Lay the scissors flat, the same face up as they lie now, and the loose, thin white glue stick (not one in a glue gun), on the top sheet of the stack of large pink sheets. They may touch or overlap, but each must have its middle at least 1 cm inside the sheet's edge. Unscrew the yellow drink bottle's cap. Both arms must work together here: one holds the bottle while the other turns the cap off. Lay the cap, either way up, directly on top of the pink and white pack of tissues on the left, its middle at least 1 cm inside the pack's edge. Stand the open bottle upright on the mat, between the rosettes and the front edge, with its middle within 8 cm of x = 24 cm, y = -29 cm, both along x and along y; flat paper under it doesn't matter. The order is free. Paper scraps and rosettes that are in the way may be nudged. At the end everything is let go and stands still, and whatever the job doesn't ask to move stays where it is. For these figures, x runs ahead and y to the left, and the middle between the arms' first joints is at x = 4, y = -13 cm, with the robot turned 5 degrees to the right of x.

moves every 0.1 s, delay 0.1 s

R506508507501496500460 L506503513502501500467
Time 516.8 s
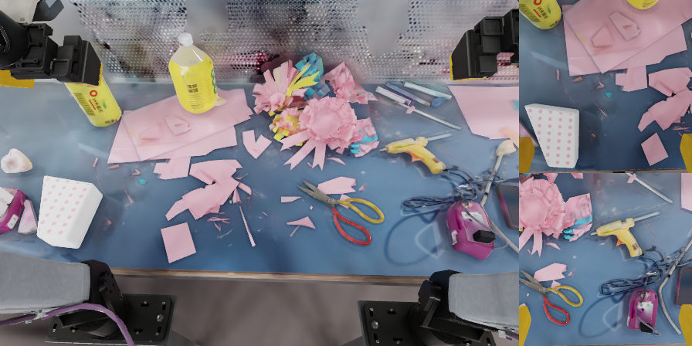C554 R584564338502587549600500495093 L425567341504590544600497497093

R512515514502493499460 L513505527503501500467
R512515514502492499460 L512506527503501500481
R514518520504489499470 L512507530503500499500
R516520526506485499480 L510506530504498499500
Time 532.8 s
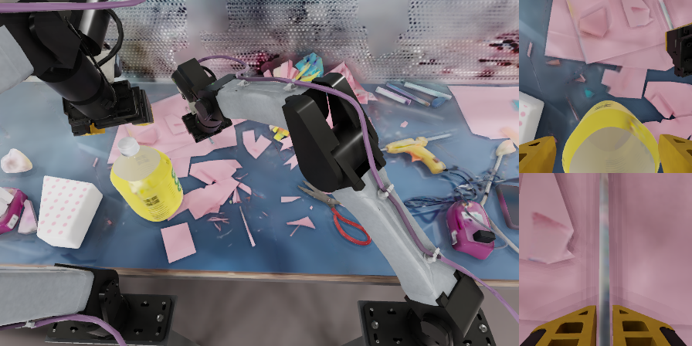C554 R462637386468580551585500553006 L438592344493594535597498525064

R497506509505503502495 L503509455461505493500
R498504507504503502495 L504506455466505493500
R499504506503503501515 L504505455473504494500
R499504505503503501515 L504503457477504495500
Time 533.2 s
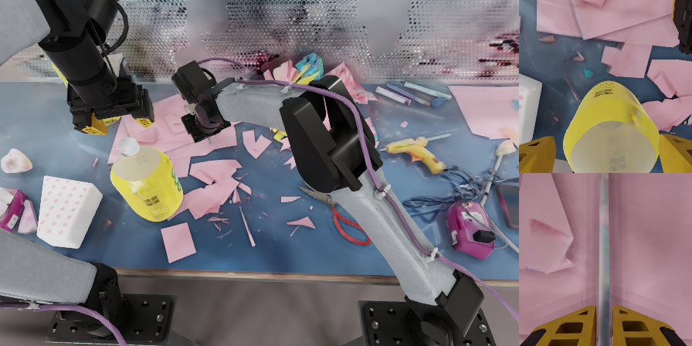C554 R461638387467579552585501553008 L438594343497598517597499524064

R499503505503503501512 L503502460480503496500
R499499506504503502500 L503501463481503496500
R502485501504503502500 L502501464482503496500
R505474494503502501500 L502502466483503497500
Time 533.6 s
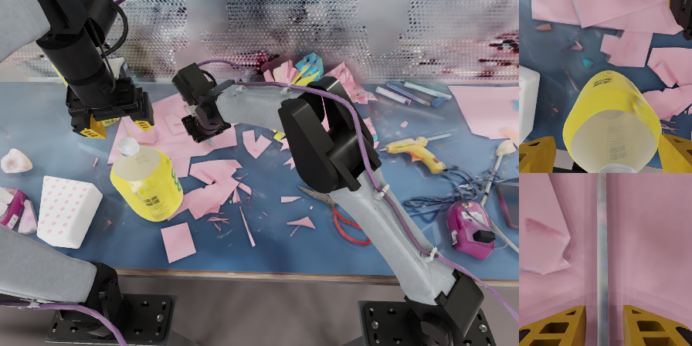C554 R461639387468578553585500552019 L438594341499599513597498522064

R509461487 L501502468485502498500
R513448481 L500502472487501499500
R514437478 L499501476489500500500
R518434476503500502538 L498501480491500501500
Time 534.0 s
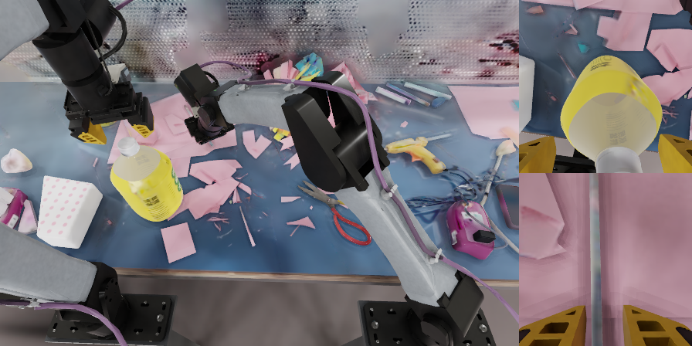C554 R465635383470580552586499551019 L439594337502600506598497520064

R524438474504500503538 L499500485493500501500
R528447472503500502520 L499500489495500501500
R531458474504500503500 L499500494497500501500
R532465476505500504500 L499500497
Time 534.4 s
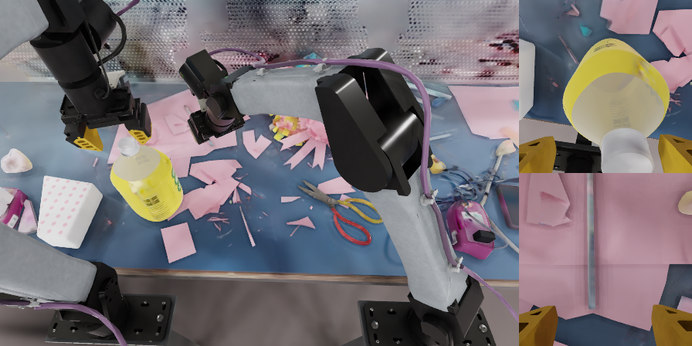C554 R472626375471581551586499551057 L439594333502600501598498520064

R534469477505500504500
R533469480506500505500
R532467482507500506500
R534468484507500506500
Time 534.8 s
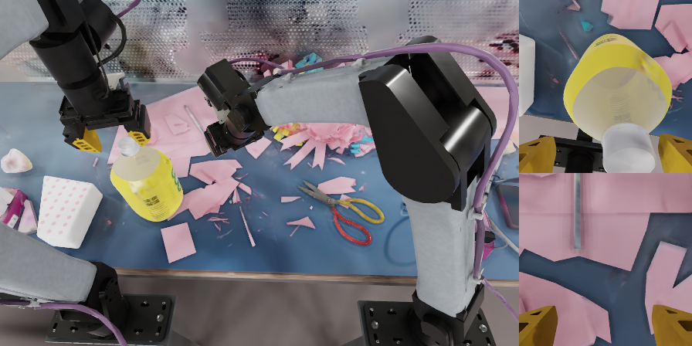C554 R484625364472582550586498551057 L439594333502600499598499520064

R535469484507499506500
R535472483507499506500
R534474481506498506500
R533475480506497506500
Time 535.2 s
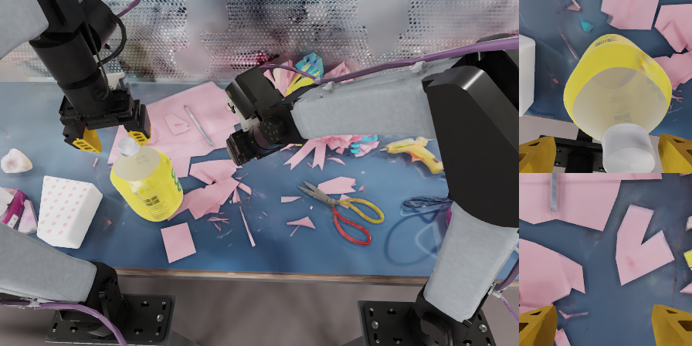C554 R496623357473581552587498549057 L439594333502600499598499520064

R532476480505497506500
R532478479505496505500
R533480478505496505500
R533482477505496505500
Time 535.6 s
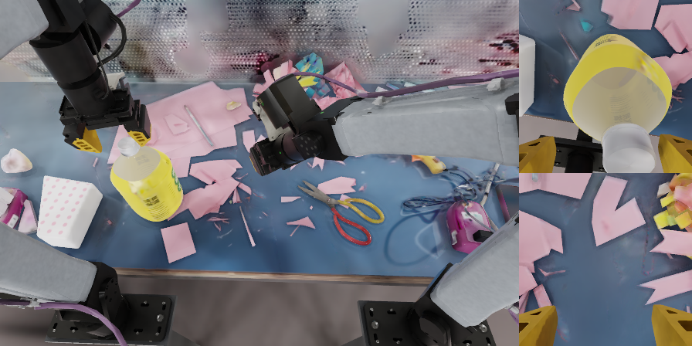C554 R509621350473580553588498548057 L439594333502600499598499520064

R533483476504496504500
R532484476504496504500
R533486475504495504500
R535490472502495503500
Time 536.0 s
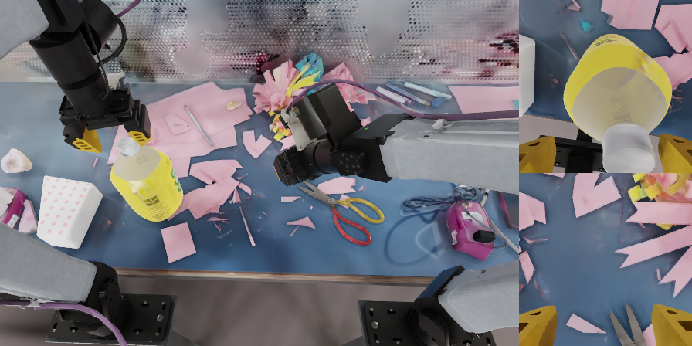C554 R522618342471578556588499547057 L439594333502600499598499520064

R536493470501495502500
R535495468500494501500
R535498467499493500500
R535503466497489499500
